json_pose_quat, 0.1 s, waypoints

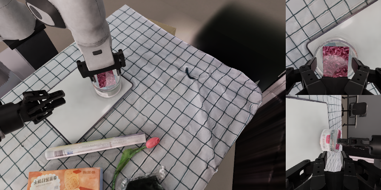R 456 153 105, 17 93 -33, 5 33 94, 30. L 491 313 86, 0 1 -100, -49 -87 -1, 72. Camera 808 142 621, -30 33 -90, 75 67 0
{"right": {"position": [0.456, 0.153, 0.105], "rotation": [0.052, 0.070, 0.813, 0.576], "gripper": 0.030}, "left": {"position": [0.491, 0.313, 0.086], "rotation": [0.003, -0.967, 0.256, -0.001], "gripper": 0.072}}

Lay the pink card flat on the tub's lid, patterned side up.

{"right": {"rotation": [0.052, 0.071, 0.808, 0.582]}, "left": {"position": [0.486, 0.313, 0.142], "rotation": [-0.005, -0.966, 0.257, 0.001], "gripper": 0.082}}
